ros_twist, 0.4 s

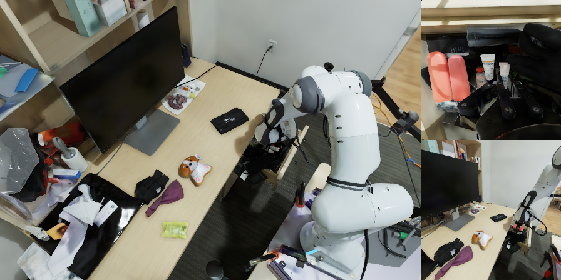R 386 -351 -136, -4 2 -100, -6 100 2, 16. Camera 158 441 1056, 35 -45 -82, -79 -61 0

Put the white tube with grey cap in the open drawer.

twist: {linear: {x: 0.001, y: 0.000, z: -0.026}, angular: {x: -0.01, y: -0.01, z: 0.00}}
gripper: {position: 0.000}
